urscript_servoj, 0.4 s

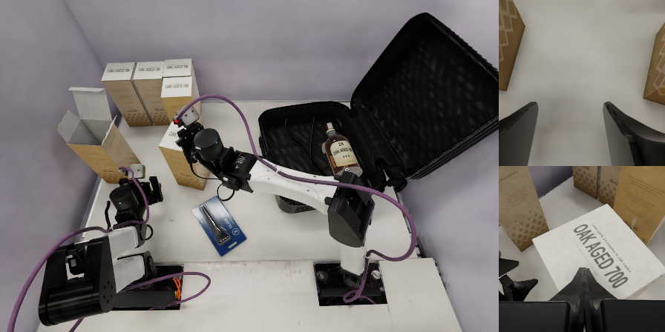R joints 60 112 93 6 16 4, 333 189 268, 71 68 -20, 69 -72 -1, 0. L joints 11 68 5 43 7 3, 298 349 59, 94 7 -34, 7 -100 0, 62. Camera -108 10 852, 52 -2 -85, -1 -100 1
servoj([1.0426, 1.9499, 1.6303, 0.1103, 0.2795, 0.0674]) # right
rq_move(255) # right
servoj([0.1951, 1.1901, 0.0819, 0.7562, 0.1179, 0.0516]) # left
rq_move(88) # left

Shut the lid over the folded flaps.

servoj([1.0528, 1.9171, 1.6936, -0.0260, 0.2782, 0.0748]) # right
